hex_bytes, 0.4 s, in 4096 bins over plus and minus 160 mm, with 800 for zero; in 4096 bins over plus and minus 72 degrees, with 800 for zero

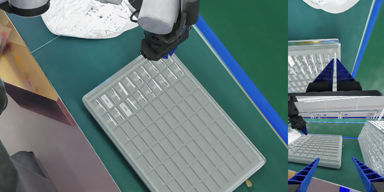R 54 944 -2, 64 30 71, 74 2 -68, 103. L 58 1012 420, 6 100 4, 79 -7 61, 10. Camera 1105, 0 96 30, 100 0 0

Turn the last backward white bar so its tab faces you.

80080080080080080000079A6B96F18728007F5E89
